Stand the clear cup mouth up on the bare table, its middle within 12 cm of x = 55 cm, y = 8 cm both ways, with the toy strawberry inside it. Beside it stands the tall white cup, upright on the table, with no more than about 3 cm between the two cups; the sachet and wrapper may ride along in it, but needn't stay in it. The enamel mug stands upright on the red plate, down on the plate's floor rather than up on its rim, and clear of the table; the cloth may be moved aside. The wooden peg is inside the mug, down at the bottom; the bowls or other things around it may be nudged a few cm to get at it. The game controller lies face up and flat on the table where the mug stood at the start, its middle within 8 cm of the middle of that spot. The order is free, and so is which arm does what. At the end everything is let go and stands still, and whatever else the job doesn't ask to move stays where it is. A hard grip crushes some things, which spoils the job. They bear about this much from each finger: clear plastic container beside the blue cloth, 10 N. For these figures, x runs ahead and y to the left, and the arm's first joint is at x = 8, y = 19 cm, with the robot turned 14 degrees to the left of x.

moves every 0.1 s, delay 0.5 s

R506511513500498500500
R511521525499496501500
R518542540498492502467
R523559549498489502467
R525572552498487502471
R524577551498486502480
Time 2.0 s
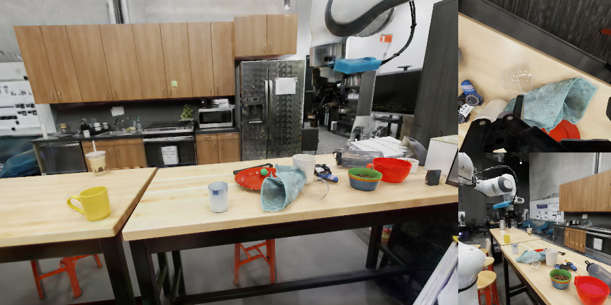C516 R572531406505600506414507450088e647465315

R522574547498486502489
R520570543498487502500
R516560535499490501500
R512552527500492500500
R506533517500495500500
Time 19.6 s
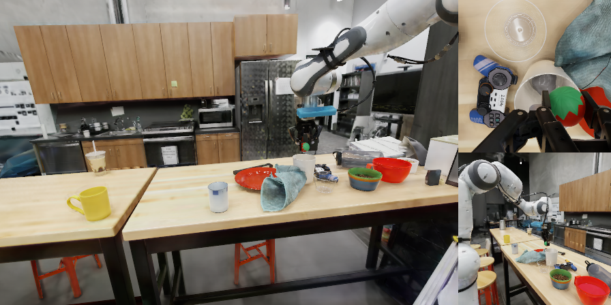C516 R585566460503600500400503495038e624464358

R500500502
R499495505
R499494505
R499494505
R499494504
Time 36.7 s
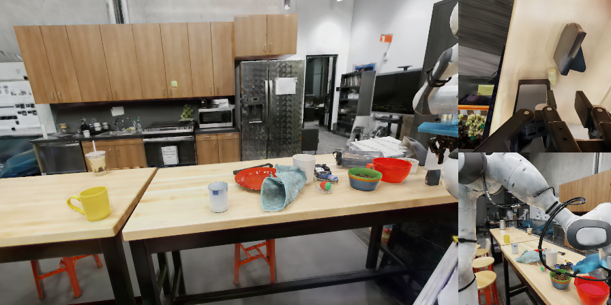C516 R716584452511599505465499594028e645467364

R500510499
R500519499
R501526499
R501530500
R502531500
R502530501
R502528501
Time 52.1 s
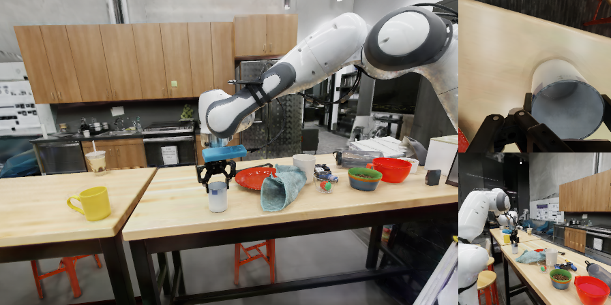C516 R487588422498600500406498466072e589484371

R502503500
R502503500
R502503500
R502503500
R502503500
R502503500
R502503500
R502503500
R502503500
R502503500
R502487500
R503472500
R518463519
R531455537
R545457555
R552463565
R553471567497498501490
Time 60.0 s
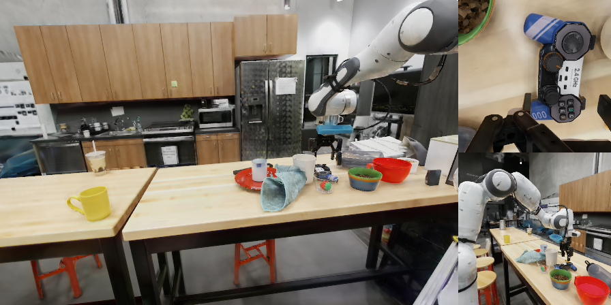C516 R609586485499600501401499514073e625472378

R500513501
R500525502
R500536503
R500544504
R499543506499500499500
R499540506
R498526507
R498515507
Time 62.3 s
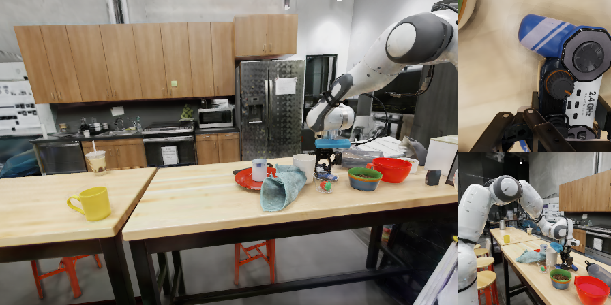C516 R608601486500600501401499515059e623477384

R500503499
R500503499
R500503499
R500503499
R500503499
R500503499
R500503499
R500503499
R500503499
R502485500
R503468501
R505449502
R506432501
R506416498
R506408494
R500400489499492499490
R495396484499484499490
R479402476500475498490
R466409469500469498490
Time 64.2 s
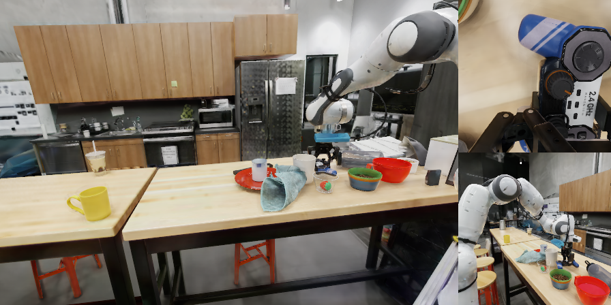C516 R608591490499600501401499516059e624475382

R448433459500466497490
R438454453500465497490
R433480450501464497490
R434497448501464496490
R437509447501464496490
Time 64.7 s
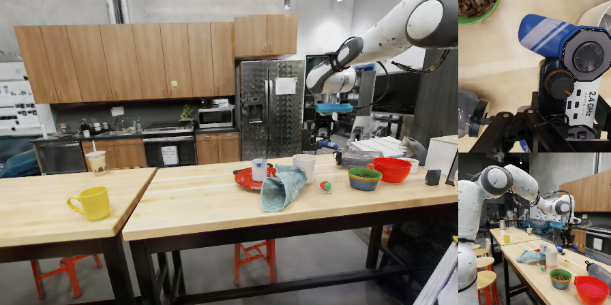C516 R602559487497600501400497499059e625470373

R439514449502464497490
R439515452503464498490
R439515454504464498490
R439515456505464498490
R437516458505464498490
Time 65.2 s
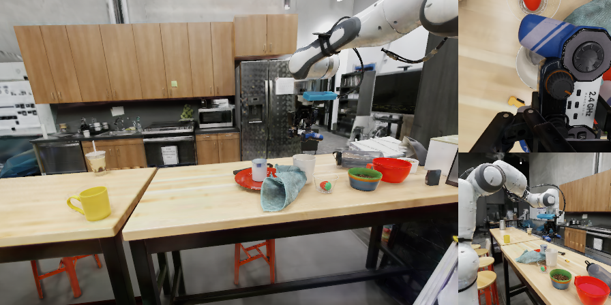C516 R572553472497600498410496458059e621467366

R436517460504464498490
R435518462504464499490
R434518465504464499490
R433517467504464499490
R431516469504463499490
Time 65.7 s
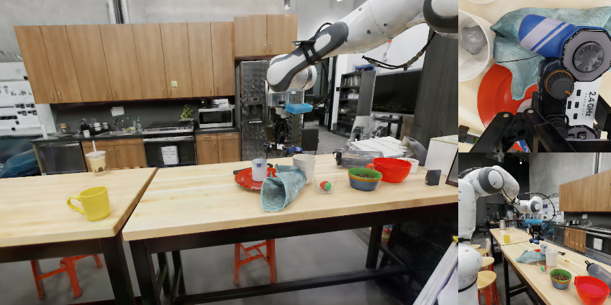C516 R544563453497600497435496424059e615468364

R428516471504463500490
R428519473504465500490
R428522474504466500490
R438526480504476500490
R446527486503485500490
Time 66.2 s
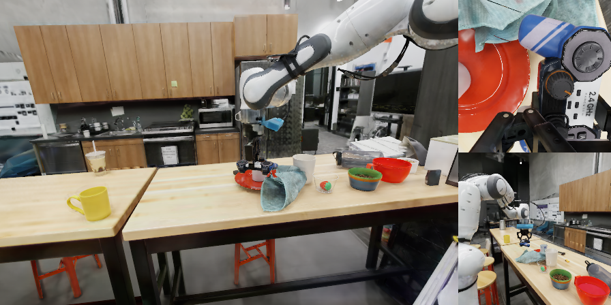C516 R514575434499600496477496403059e604473367

R465525496503492500490
R479522504504495500490
R490515509504497501490
R495508510505498501490
R498502509505499500490
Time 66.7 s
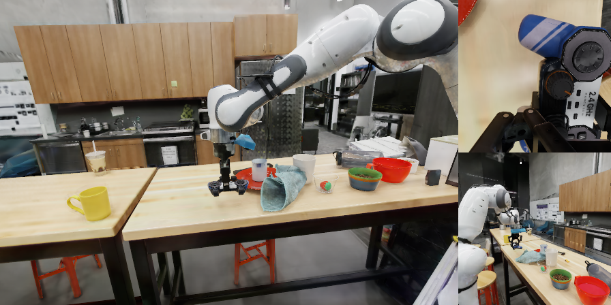C516 R492588421500600496507496400059e593481372

R499498509505499500490
R500497509505499500490
R500499509505499500490
R500499508505499500490
R501499508505499500490
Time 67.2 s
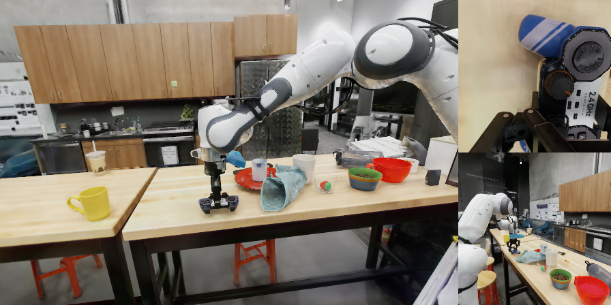C516 R487600420499600495510495401059e586488376

R501499508505498500517
R501498507504498500517
R502498507504498500517
R502496507504498500510
R502493506504499500500
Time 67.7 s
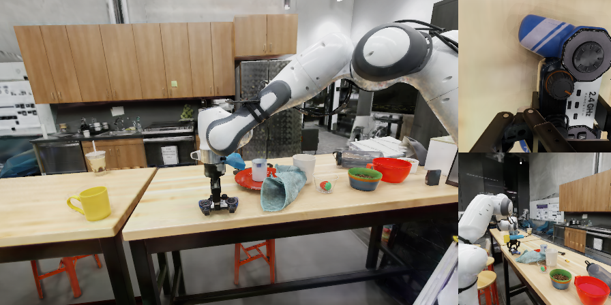C516 R487601420499600495510496401059e586489377

R502491503
R502492501
R503492499
R503494499
R504497498
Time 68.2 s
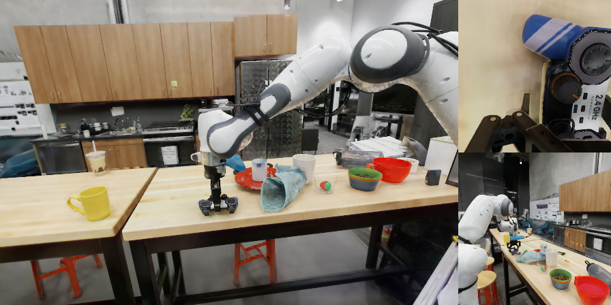C516 R486603422499600498511498401076e586490377

R505500498
R505501498
R504501498
R502501498
hold
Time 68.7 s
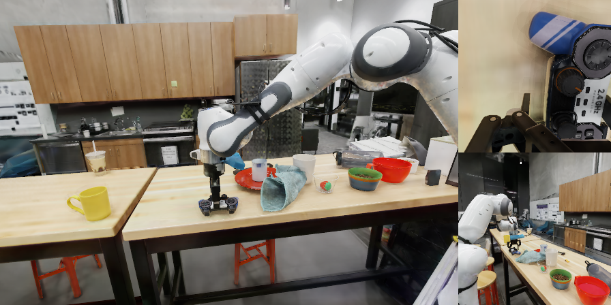C516 R486600422498600500511500401076e586489376

hold
hold
hold
R500485500
R500470500
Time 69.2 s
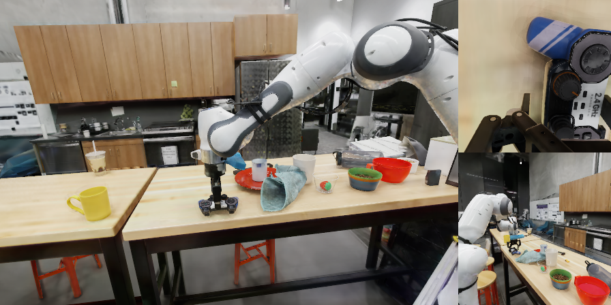C516 R487601422499600500511500401076e586488376

R500453499
R499442498
R498442497
R496448496497500500500
R496467496496499500500
R495484496496499501500
R494497496495499501500
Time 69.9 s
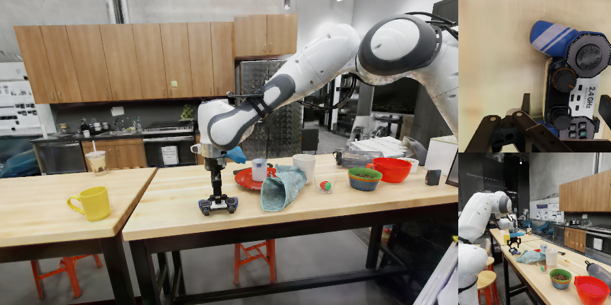C516 R488591423499600502511502401076e588485374

R493502496495499501500
R493502497495498501500
R493502497496498501500
R493502499496498501500
R494502500497499501500
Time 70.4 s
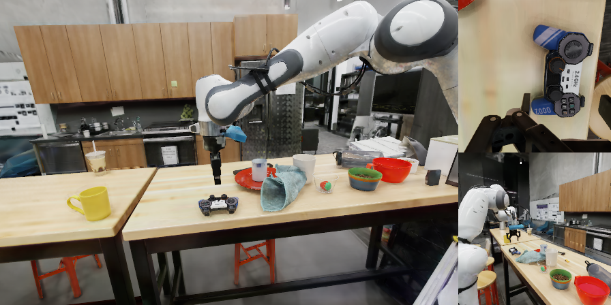C516 R488577423500600503510503401076e592481370

R495502502
R497501502
hold
hold
hold
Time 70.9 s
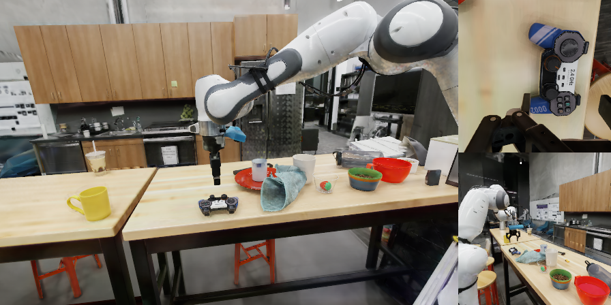C516 R488577421500600500510500401076e591481371

hold
hold
hold
hold
hold
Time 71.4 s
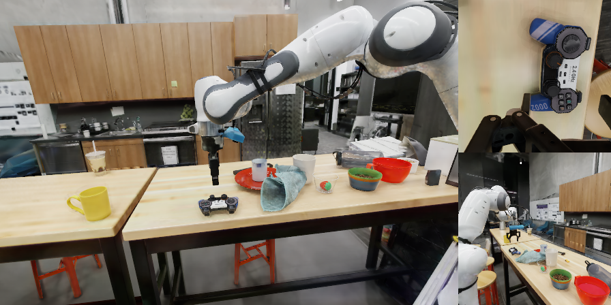C516 R486578422499600499511499401076e590483372

hold
hold
hold
hold
hold
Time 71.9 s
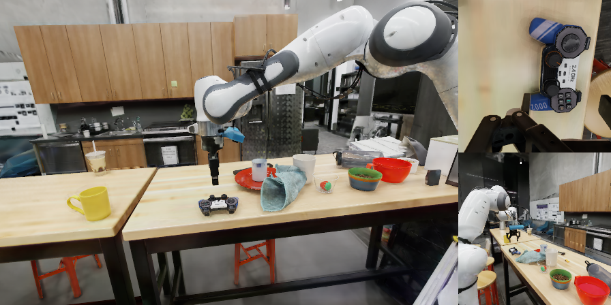C516 R486578422499600499511499401076e590483372

hold
hold
hold
hold
hold
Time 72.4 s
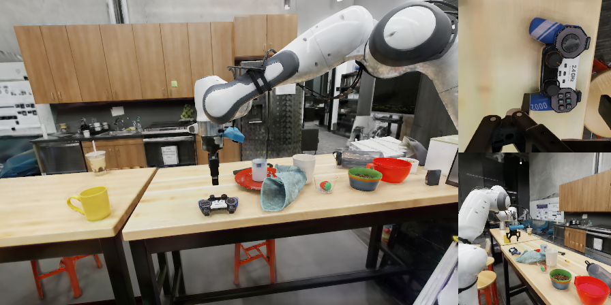C516 R486578422499600499511499401076e590483372

hold
hold
hold
hold
hold
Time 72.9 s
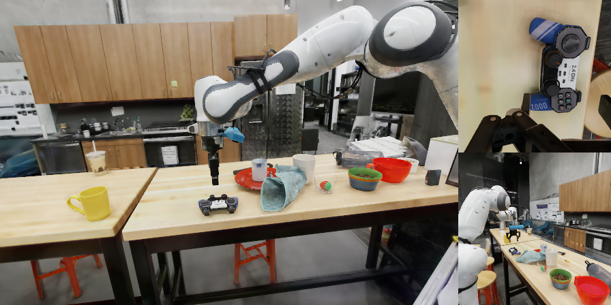C516 R486578422499600499511499401076e590483372

done
